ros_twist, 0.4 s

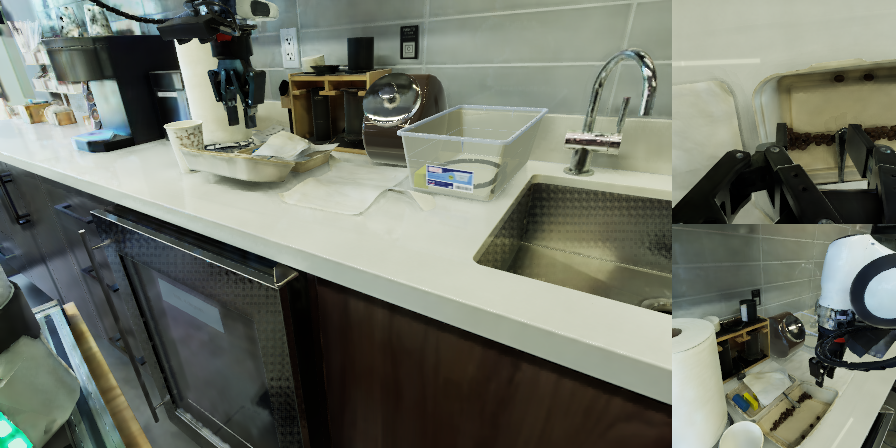R 452 213 142, -2 1 -100, -13 99 2, 48. Camera 80 -450 264, 61 67 -43, 72 -69 -6

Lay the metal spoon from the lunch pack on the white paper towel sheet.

twist: {linear: {x: 0.041, y: 0.070, z: -0.031}, angular: {x: 0.00, y: -0.03, z: 0.03}}
gripper: {position: 0.048}
